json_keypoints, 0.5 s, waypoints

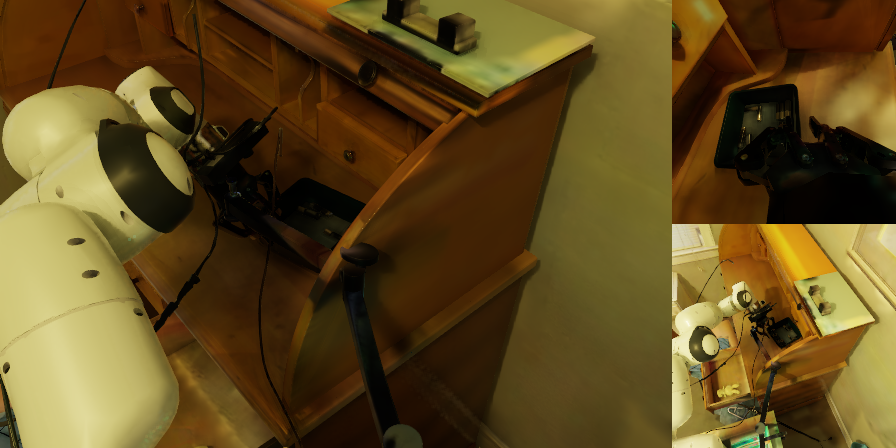R 528 -405 250, -59 -33 -74, -27 94 -21, 33. Camera -191 6 1026, 58 -45 -68, -61 -79 -1
{"arm": {"points": [599.3, -365.5, 338.4, 535.7, -430.2, 255.6, 521.3, -380.2, 244.6]}}

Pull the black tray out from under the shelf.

{"arm": {"points": [594.6, -373.1, 309.7, 533.4, -439.2, 225.9, 518.2, -388.2, 214.5]}}
